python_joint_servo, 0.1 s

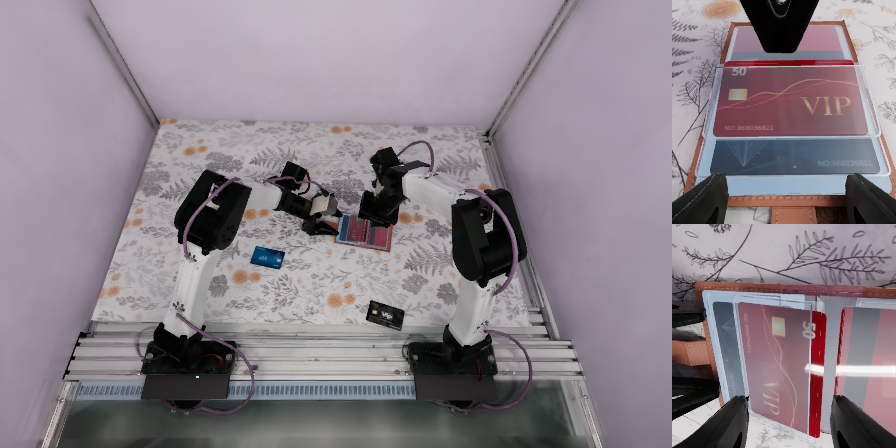R joints 23 112 77 -45 -15 35, 352 -113 54, 6 31 -95, -19 -93 -31, 41. L joints -26 135 82 -10 59 59, 365 -33 15, -16 -87 -46, -98 18 0, 58. Camera -110 4 850, 49 -4 -87, 0 -100 4
right.servo_j([0.399, 1.951, 1.352, -0.787, -0.268, 0.606])
right.gripper.move(0.041)
left.servo_j([-0.460, 2.351, 1.430, -0.173, 1.025, 1.034])
left.gripper.move(0.058)

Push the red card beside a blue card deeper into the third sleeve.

right.servo_j([0.388, 1.965, 1.313, -0.749, -0.292, 0.581])
right.gripper.move(0.042)
left.servo_j([-0.462, 2.350, 1.433, -0.195, 1.011, 1.032])
